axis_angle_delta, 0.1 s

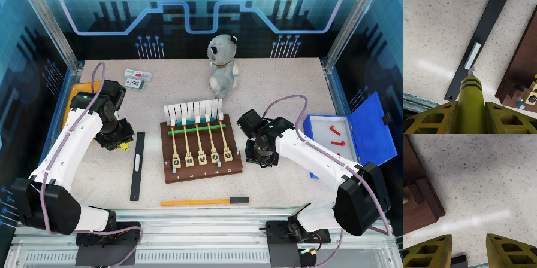R 214 -184 111, 17 -5 -98, -23 -97 1, 27. L 240 251 184, 11 -3 -99, 44 -90 8, 21. Camera -173 7 956, 50 0 -87, -1 -100 0

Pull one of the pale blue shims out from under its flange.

right position: 0.9 4.4 -0.2; rotation: 0.08 -0.23 0.97 6.6; gripper: 2.6
left position: -1.1 2.5 -0.7; rotation: -0.51 0.48 -0.71 4.0; gripper: 0.0
